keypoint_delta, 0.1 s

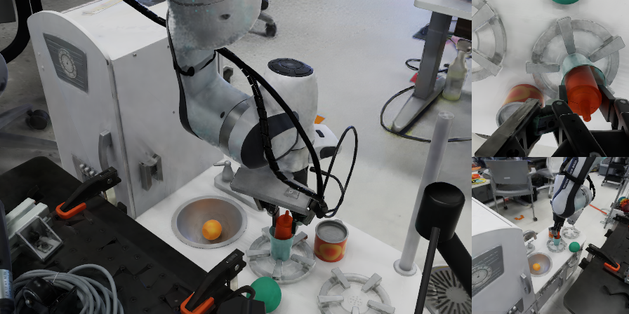R 95 710 730, 3 100 6, -89 1 45, 35. Camera 809, 0 60 80, 100 0 0

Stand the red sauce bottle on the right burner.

R499477499469501516532501484
